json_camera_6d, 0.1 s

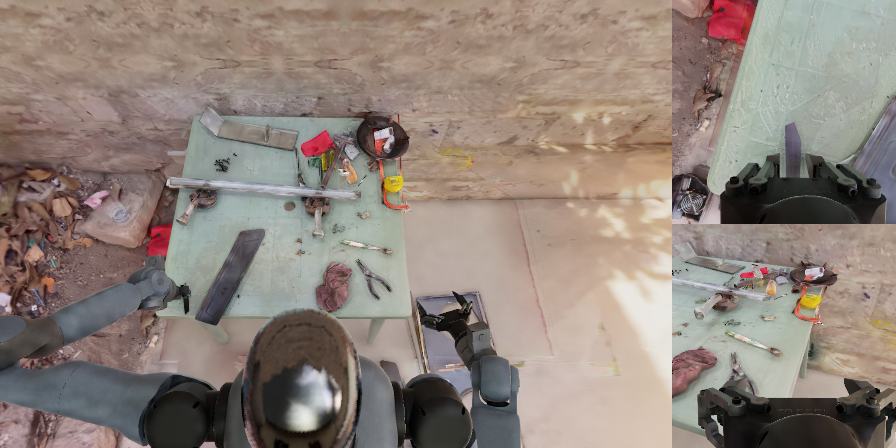R 275 203 1134, -24 -45 86, 96 -25 13, 103. L -484 230 1298, -5 26 96, 97 -20 11, 29. Camera 1287, 2 -45 -89
{"right": {"position": [0.275, 0.203, 1.134], "rotation": [-0.153, -0.859, -0.488, 0.960, -0.247, 0.134], "gripper": 0.103}, "left": {"position": [-0.484, 0.230, 1.298], "rotation": [-0.225, -0.944, 0.242, 0.973, -0.205, 0.107], "gripper": 0.029}}

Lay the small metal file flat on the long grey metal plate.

{"right": {"position": [0.275, 0.203, 1.134], "rotation": [-0.153, -0.859, -0.488, 0.960, -0.247, 0.134], "gripper": 0.103}, "left": {"position": [-0.482, 0.233, 1.299], "rotation": [-0.224, -0.946, 0.234, 0.973, -0.205, 0.105], "gripper": 0.024}}
